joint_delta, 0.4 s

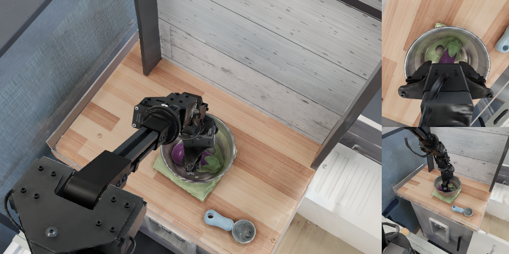R joints 9 19 26 -5 43 74, 314 39 39, 4 -6 -100, -87 -49 -1, 45. Camera 80 -108 778, 33 21 -92, 54 -84 0

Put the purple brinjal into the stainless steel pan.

R500470485504549493499
